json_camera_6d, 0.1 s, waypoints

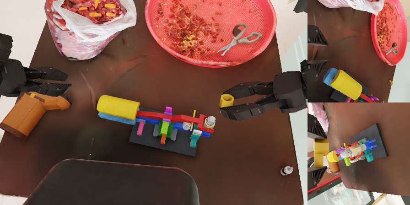R 183 3 649, -80 19 57, -33 65 -68, 56. L -261 -59 747, 68 2 74, 42 81 -41, 30. Camera 819, 0 -45 -89
{"right": {"position": [0.183, 0.003, 0.649], "rotation": [0.496, 0.739, 0.456, -0.335, 0.647, -0.685], "gripper": 0.056}, "left": {"position": [-0.261, -0.059, 0.747], "rotation": [0.604, -0.589, -0.537, 0.422, 0.808, -0.412], "gripper": 0.030}}

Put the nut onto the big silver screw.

{"right": {"position": [0.179, 0.007, 0.643], "rotation": [0.515, 0.647, 0.563, -0.232, 0.737, -0.635], "gripper": 0.044}, "left": {"position": [-0.260, -0.059, 0.747], "rotation": [0.604, -0.588, -0.538, 0.421, 0.808, -0.411], "gripper": 0.031}}
